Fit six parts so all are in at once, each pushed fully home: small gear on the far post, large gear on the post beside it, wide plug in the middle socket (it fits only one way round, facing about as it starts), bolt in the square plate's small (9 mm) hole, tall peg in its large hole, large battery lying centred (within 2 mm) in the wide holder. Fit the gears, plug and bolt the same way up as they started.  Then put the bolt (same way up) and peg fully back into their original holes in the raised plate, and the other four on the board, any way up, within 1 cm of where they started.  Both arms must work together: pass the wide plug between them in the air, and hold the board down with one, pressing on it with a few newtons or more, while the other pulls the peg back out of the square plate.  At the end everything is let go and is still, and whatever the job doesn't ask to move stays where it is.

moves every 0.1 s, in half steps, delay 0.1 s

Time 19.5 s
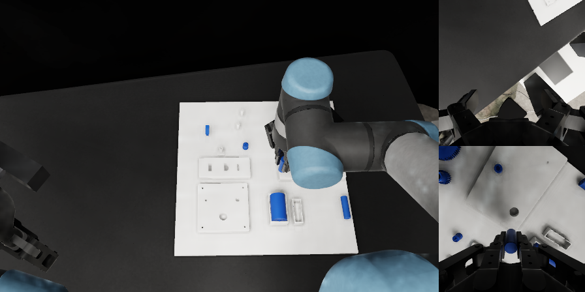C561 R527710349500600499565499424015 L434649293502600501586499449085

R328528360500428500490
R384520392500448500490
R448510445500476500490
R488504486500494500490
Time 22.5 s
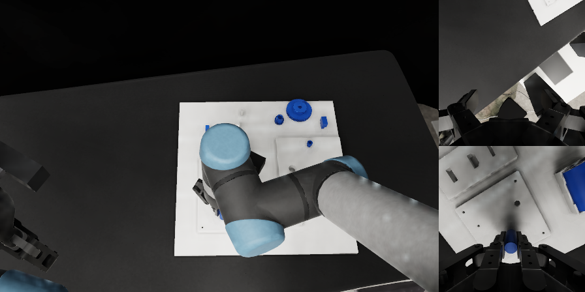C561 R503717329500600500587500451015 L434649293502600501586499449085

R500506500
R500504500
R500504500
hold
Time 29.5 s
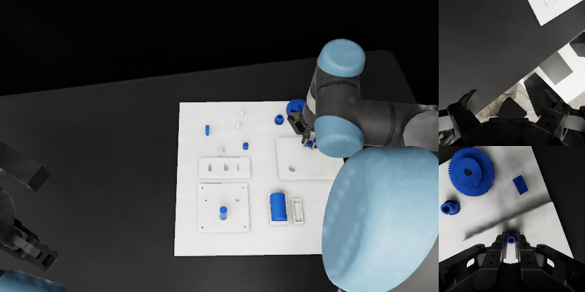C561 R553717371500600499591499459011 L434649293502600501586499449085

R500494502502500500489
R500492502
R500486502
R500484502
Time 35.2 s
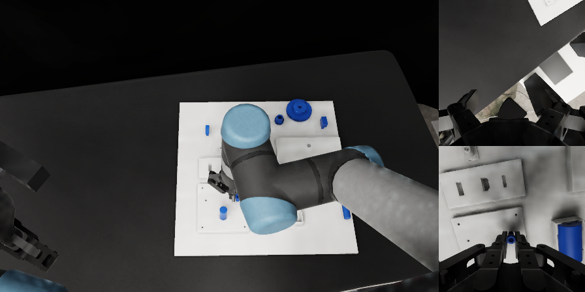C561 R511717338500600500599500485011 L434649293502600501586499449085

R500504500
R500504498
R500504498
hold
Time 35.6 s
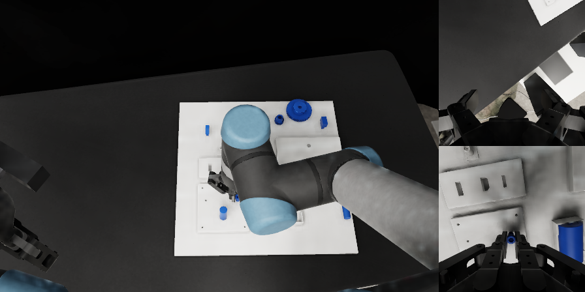C561 R511718338500600500599500485011 L434649293502600501586499449085

R500504500
hold
R500504498
R500500500
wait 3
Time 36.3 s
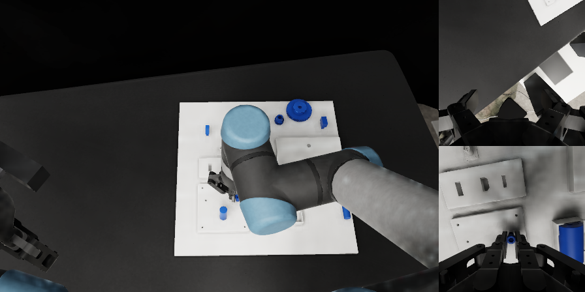C561 R511718338500600500599500485011 L434649293502600501586499449085

hold
R500500500500500500514
R500500500500500500514
R500496500500500500514
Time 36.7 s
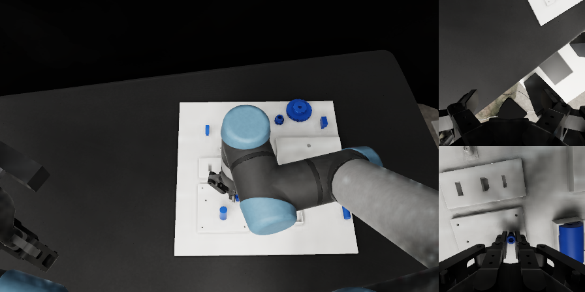C561 R511718338500600500599500485019 L434649293502600501586499449085

R500492500500500500506
R500478500
R500466502
R505454509502500500507
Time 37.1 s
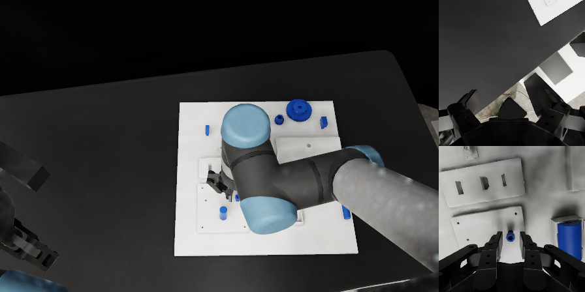C561 R511715338500600499599500485025 L434649293502600501586499449085

R510452514502500500507
R508466511502500500506
R505482507
R499494504
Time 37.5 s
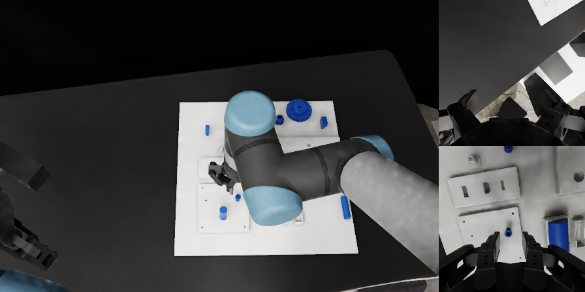C561 R512710339500600500599500485031 L434649293502600501586499449085

R499494504
R499494504
R499494504
R500496502
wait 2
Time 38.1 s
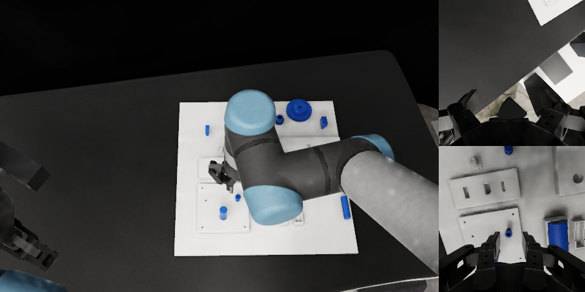C561 R512709339500600500599500485031 L434649293502600501586499449085

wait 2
R508500513
R531500548500494500500
R564502594500488500500
R600506632498484500500
R631512651498482500500
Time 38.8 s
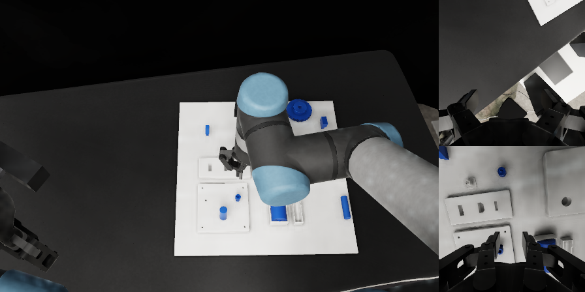C561 R522709354500600501600500491031 L434649293502600501586499449085

R657516654498480500500
R669520641500480500500
R665522618498482500500
R640522588498486500500
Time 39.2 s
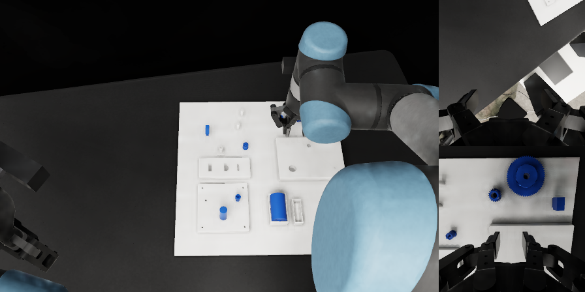C561 R552711380500600501600500503031 L434649293502600501586499449085

R593516554498490500500
R541510521
R510506504
R500506498
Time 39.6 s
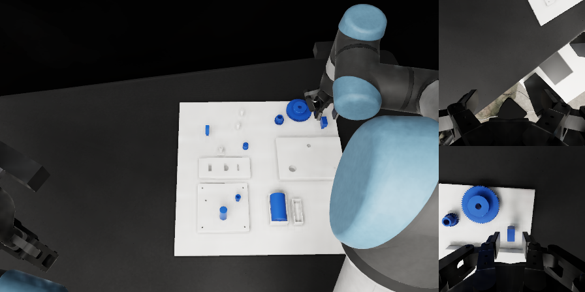C561 R563713387500600500600500507031 L434649293502600501586499449085

R500506498
R500506498
R500504498
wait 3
R500510498
R500518498
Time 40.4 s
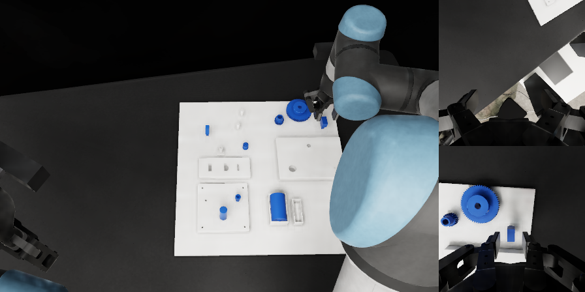C561 R564713387500600500600500507031 L434649293502600501586499449085

R500524498
R500524500
R500520500
R500514500
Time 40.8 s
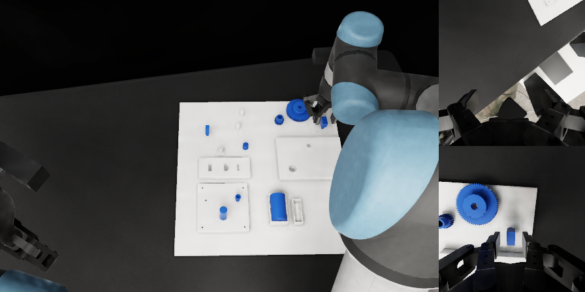C561 R564718387500600500600500507031 L434649293502600501586499449085

R500508500
R500504500
hold
hold
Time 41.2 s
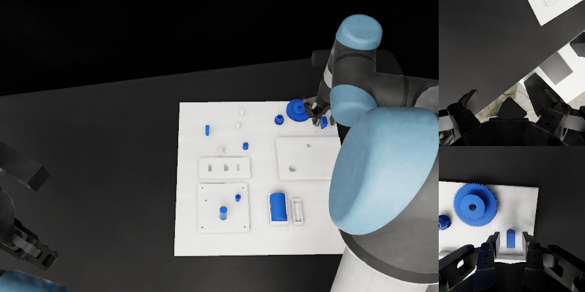C561 R564719387500600500600500507031 L434649293502600501586499449085

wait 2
R500498500500500500468
R500496500500500500468
R500496500500500500469
R500494500500500500484
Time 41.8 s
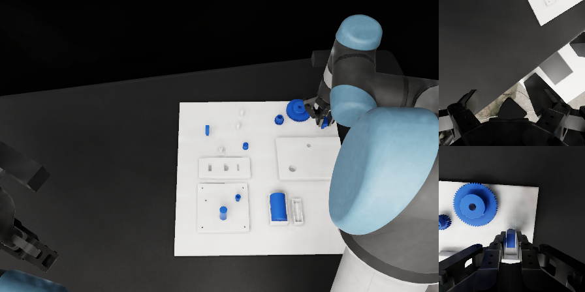C561 R564719387500600499600500507011 L434649293502600501586499449085

R500494502500500500489
R500494502500500500489
R500490502502500500489
R500486502
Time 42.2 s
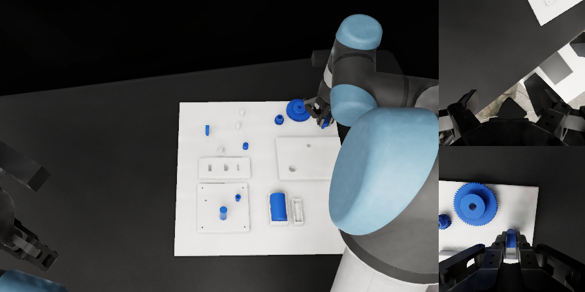C561 R564718387500600499600500507011 L434649293502600501586499449085

R500484502
R500482502
R488458496
R477436492
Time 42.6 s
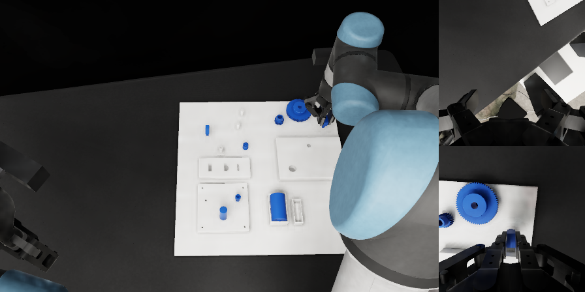C561 R563716386500600499600500507011 L434649293502600501586499449085

R481446495
R492474501
R500494502
R500494502
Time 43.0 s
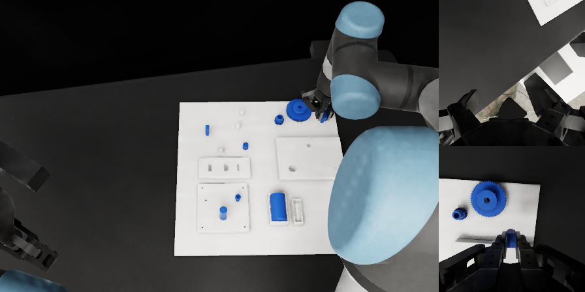C561 R561709385500600500600500507011 L434649293502600501586499449085

R500494502
R500496502
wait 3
R471502493
R401508472500504500490
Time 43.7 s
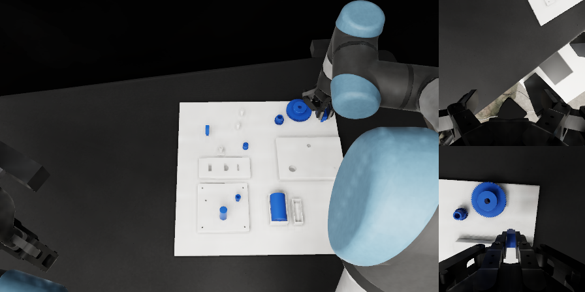C561 R560709385500600500600500507011 L434649293502600501586499449085

R315518439
R261526402500506500490
R257528375500506500490
R296524371500508500490
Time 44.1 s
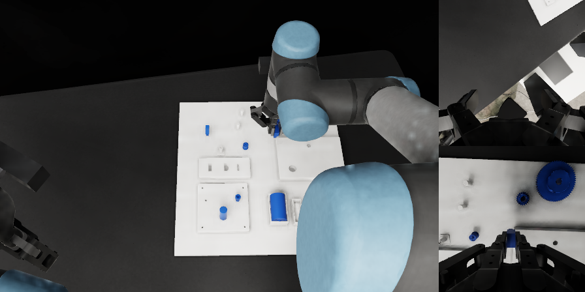C561 R522713370500600500600500504011 L434649293502600501586499449085

R366516403
R441510454
R486504488
hold
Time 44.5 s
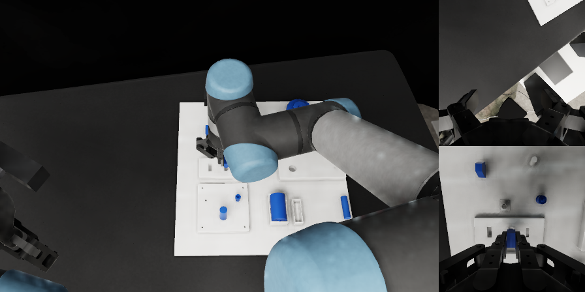C561 R505714358500600500600500502011 L434649293502600501586499449085

hold
R500504498
R500504498
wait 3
R500504498
R500506498
R500506498
R500506498
R500504498
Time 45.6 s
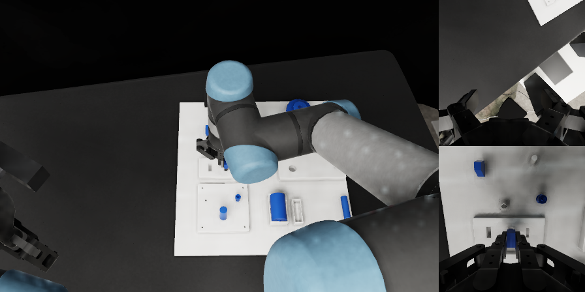C561 R505715358500600500600500502011 L434649293502600501586499449085

R500506498
R500506500
R500506500
R500504500
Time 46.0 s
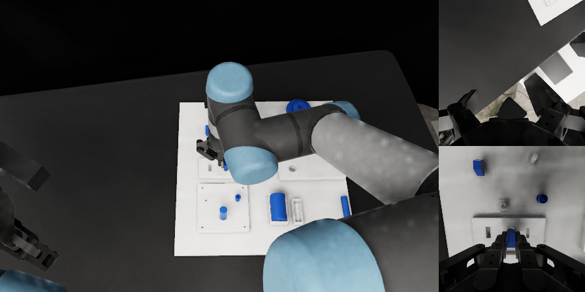C561 R505716358500600500600500502011 L434649293502600501586499449085

R500504500
R500504500
R500504500
R500504500
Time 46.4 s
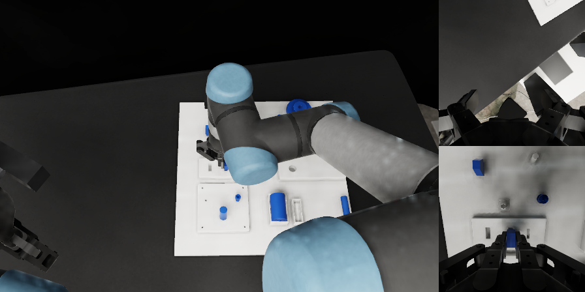C561 R505717358500600500600500502011 L434649293502600501586499449085

R502504500
R502504500
R500504500
hold
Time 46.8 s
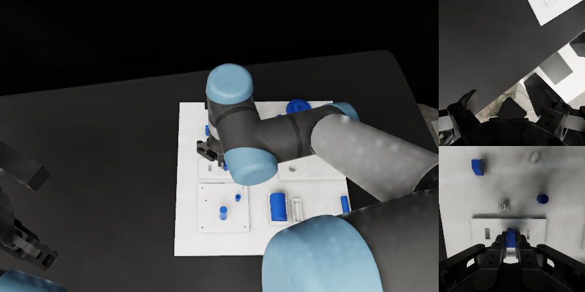C561 R505717358500600500600500502011 L434649293502600501586499449085

R500504500
R502504500
R502506500
R502506500
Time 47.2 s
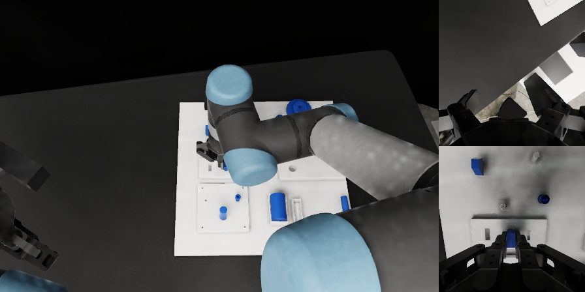C561 R505718358500600500600500502011 L434649293502600501586499449085

R502504500
R502504500
hold
hold
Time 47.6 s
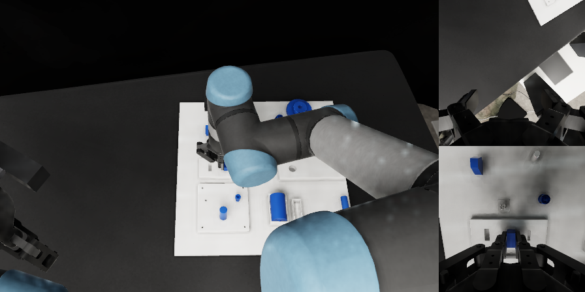C561 R505719358500600500600500502011 L434649293502600501586499449085

R502502500
hold
R500504500
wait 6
R500500500500500500514
R500500500500500500514
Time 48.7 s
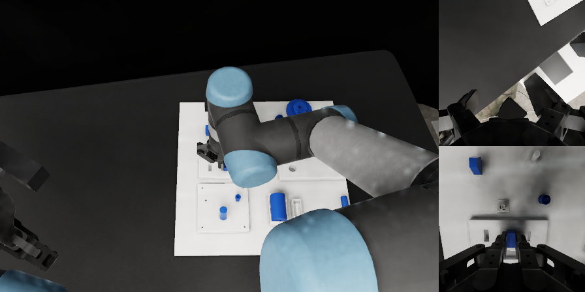C561 R505719358500600500600500502011 L434649293502600501586499449085

R500496500500500500514
R500492500500500500506
R500474500
R500458502
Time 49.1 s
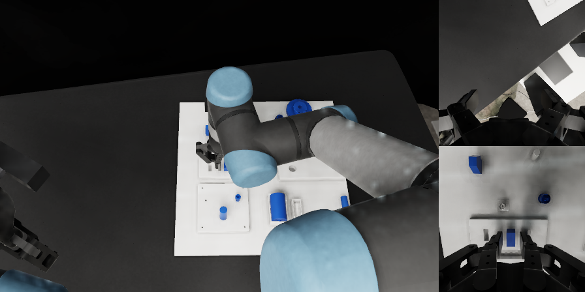C561 R505718358500600500600500502025 L434649293502600501586499449085

R505446509502500500527
R510446514502500500527
R510462514502500500526
R505478509502500500514
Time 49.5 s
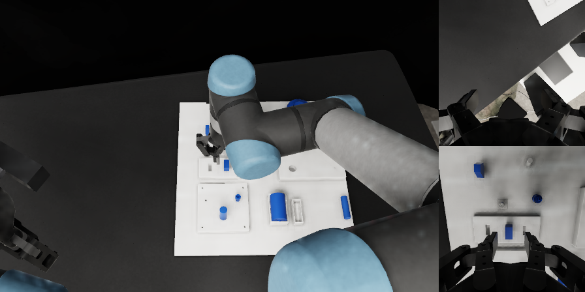C561 R507711359500600500600500502050 L434649293502600501586499449085

R499490504
R499492504
R499492504
R499492504
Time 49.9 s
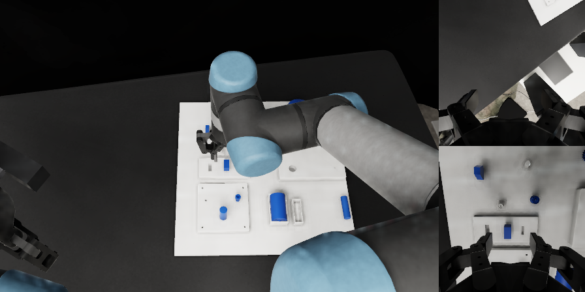C561 R507710359500600500600500502052 L434649293502600501586499449085

R500494502
R500496502
hold
hold
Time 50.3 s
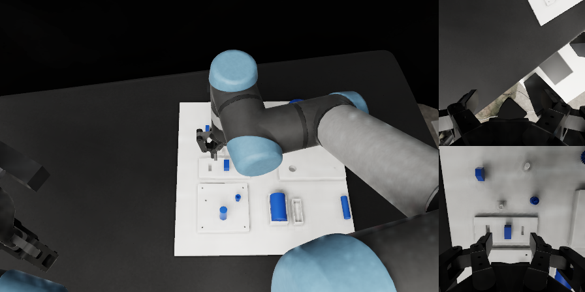C561 R507710359500600500600500502052 L434649293502600501586499449085

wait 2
R520502528500504500500
R574508591500516500500
R650520660498532500500
R710532693498540500500
R721538672498538500500
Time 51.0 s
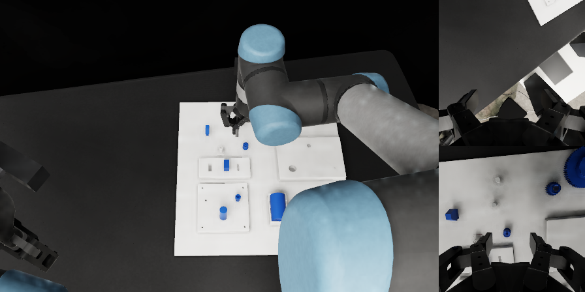C561 R529712383500600500599500485052 L434649293502600501586499449085

R668532613498526500500
R581520548498514500500
R521510509
R500508498
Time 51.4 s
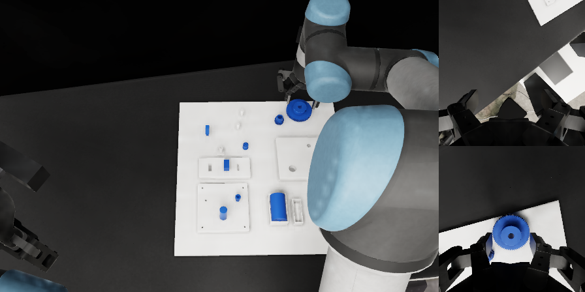C561 R550715398501600500596500474052 L434649293502600501586499449085

R500508498
R498508498
R498508498
R500506500
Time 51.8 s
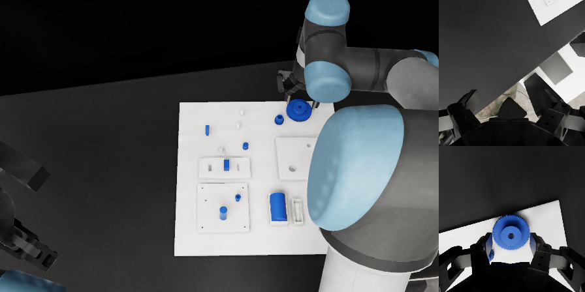C561 R550715398501600500596499474052 L434649293502600501586499449085

R500504500
hold
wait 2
R498510498
R498518498
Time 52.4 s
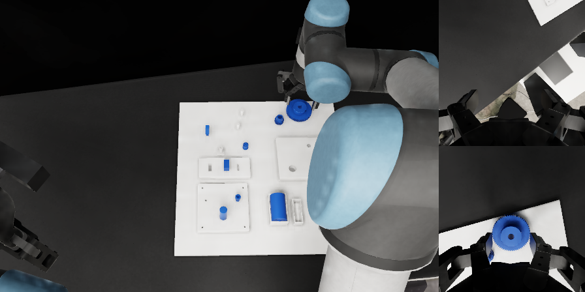C561 R550716398500600500596499474052 L434649293502600501586499449085

R498518498
R500512498
R500510498
R500510498
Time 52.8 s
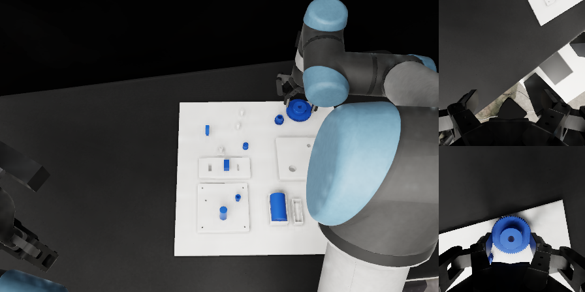C561 R550719397501600500596499474052 L434649293502600501586499449085

R500506500
hold
hold
R500500498500500500460
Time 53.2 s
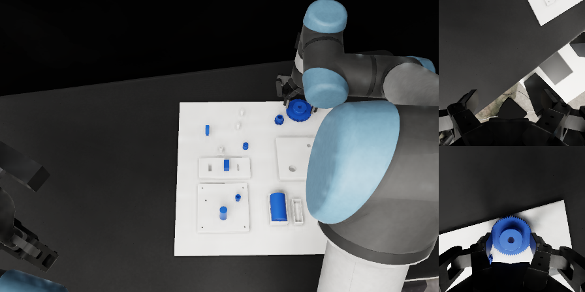C561 R550719397501600500596499474052 L434649293502600501586499449085

R500498498500500500460
R500496500500500500460
R500494500500500500464
R500494500500500500469
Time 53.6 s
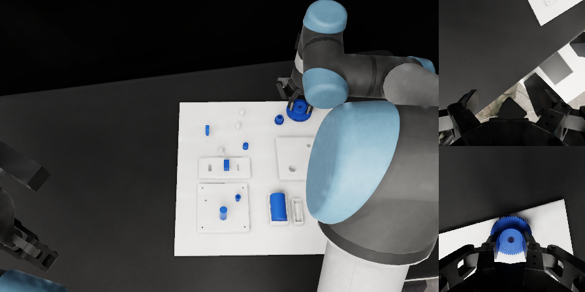C561 R550719397500600499596499474031 L434649293502600501586499449085

R500494500502500500469
R500490502502500500469
R500486502
R500482502
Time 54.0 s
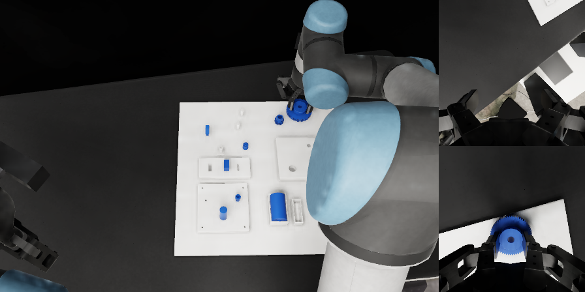C561 R550719397500600500596500474031 L434649293502600501586499449085

R500480500
R492468499
R486456498
R488464498
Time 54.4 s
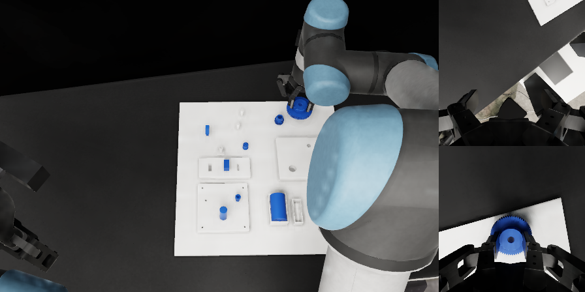C561 R549714397500600500596500474031 L434649293502600501586499449085

R494480501
R498494502
R498494502
R500496502
R500496502
R500496502
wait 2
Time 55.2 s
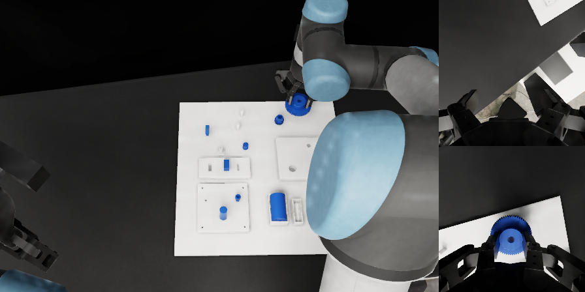C561 R548712397500600500596500474031 L434649293502600501586499449085

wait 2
R453500490
R352504462
R266506429
R287506425
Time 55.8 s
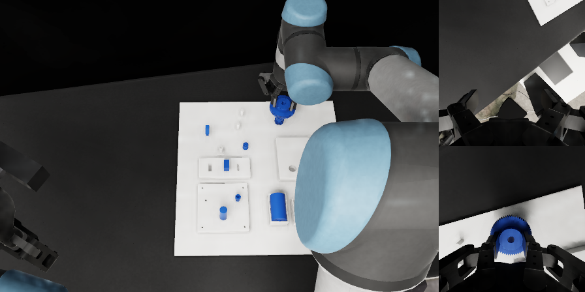C561 R526712391500600500596500474031 L434649293502600501586499449085

R390504456
R472502485
hold
hold
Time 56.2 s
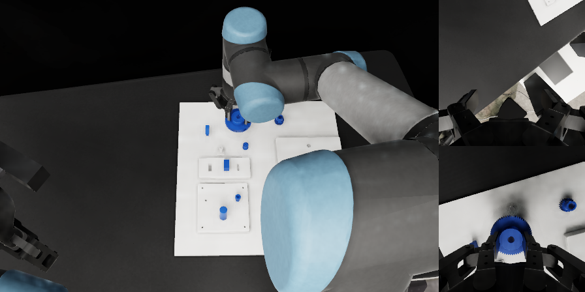C561 R512713385500600500596500474031 L434649293502600501586499449085

R502504498
R502504498
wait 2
R500504498
R500506498
R500506498
R502508498
R500508498
R500508498
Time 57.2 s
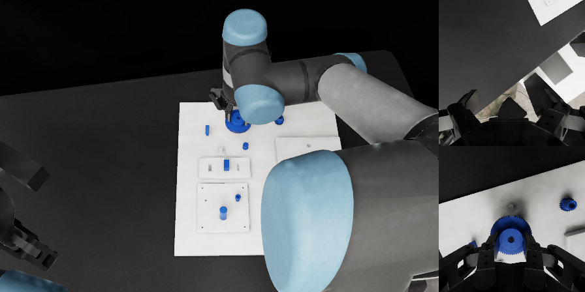C561 R512713385500600501596500474031 L434649293502600501586499449085

R500508500
R500508500
R500508500
R500508500
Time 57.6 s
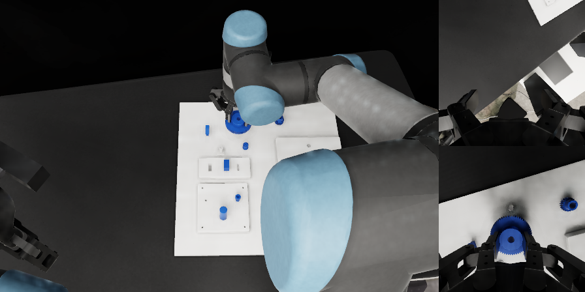C561 R512714385500600500596500474031 L434649293502600501586499449085

R500508500
R500506498
R500506498
R500506498
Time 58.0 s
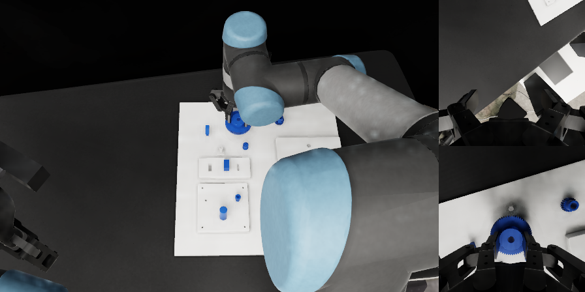C561 R512715385500600500596500474031 L434649293502600501586499449085

R500506500
R500506500
R500506500
R500506500
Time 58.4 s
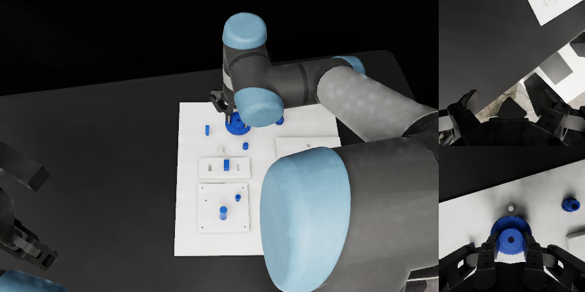C561 R512715385500600500596500474031 L434649293502600501586499449085

R500508500
R500508500
R500508500
R500508498
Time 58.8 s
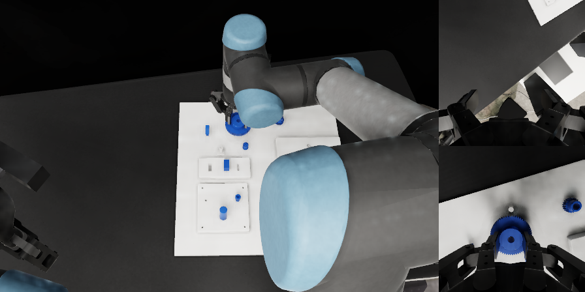C561 R512716385500600500596500474031 L434649293502600501586499449085

R500508498
R500508498
R500508500
R500508500
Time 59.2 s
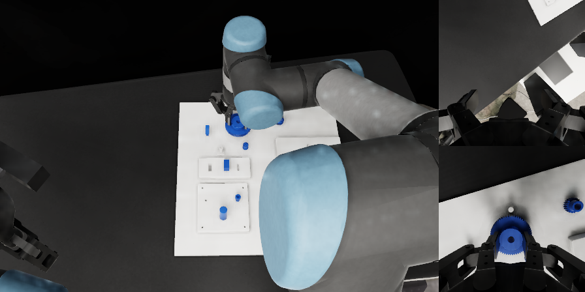C561 R512717385500600500596500474031 L434649293502600501586499449085

R500508500
R500508500
R500508498
R500506498
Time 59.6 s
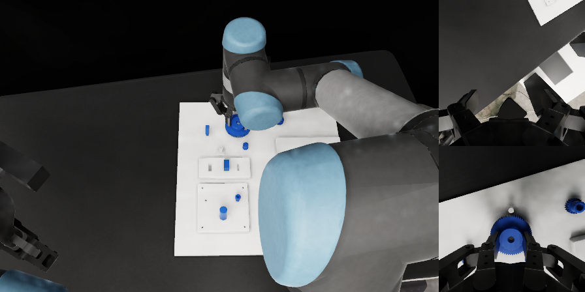C561 R512718385500600500596500474031 L434649293502600501586499449085

R500506498
R500504500
R500504500
R500504500
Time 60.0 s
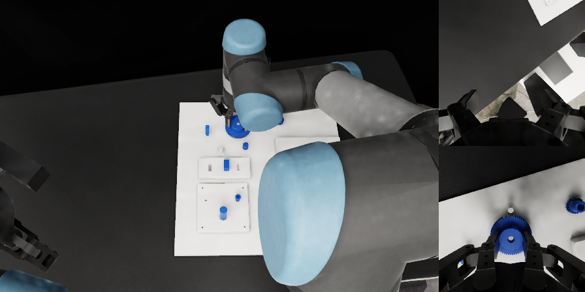C561 R512719385500600500596500474031 L434649293502600501586499449085

R500504500
hold
R500504500
hold
hold
R500500500
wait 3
R500500500500500500514
R500500500500500500514
